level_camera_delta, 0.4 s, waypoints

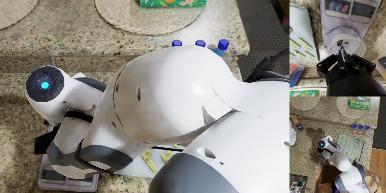R -175 756 466, -2 94 34, -100 -1 -4, 13. Camera 812, 2 80 60, 100 -2 0

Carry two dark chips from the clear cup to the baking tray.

R502506498500500499501
